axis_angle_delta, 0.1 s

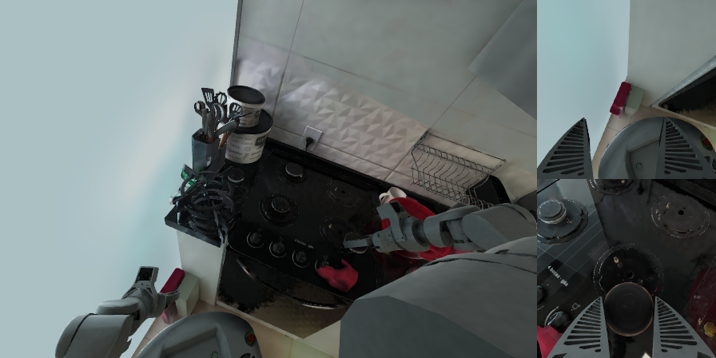R 230 -563 56, 39 -1 -92, -2 -100 0, 80. L 349 80 -183, 40 -14 -90, -34 -94 0, 119. Base. Head -26 48. Camera 59 -1 662, 59 -42 -69, -38 -90 22

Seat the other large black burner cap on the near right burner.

right position: -0.2 -0.1 0.0; gripper: 5.7
left position: 0.0 0.0 0.0; rotation: -0.29 0.93 0.21 0.1
base: 0.0 0.0 0.0
head: 0.0 -0.1
